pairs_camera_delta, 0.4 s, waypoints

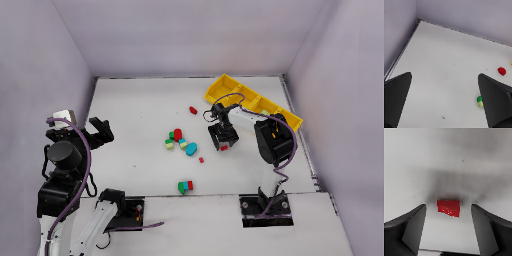R 154 85 1030, -2 46 89, 95 -26 16, 63. L -325 -5 679, -18 -77 61, 96 -26 -5, 95. Camera 947, 0 -51 -86

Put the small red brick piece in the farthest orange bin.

R: position x=+0 y=+0 z=+1 rotation rx=+0.5 ry=-0.3 rz=+0.4 grip=-4 | L: position x=+0 y=+0 z=+0
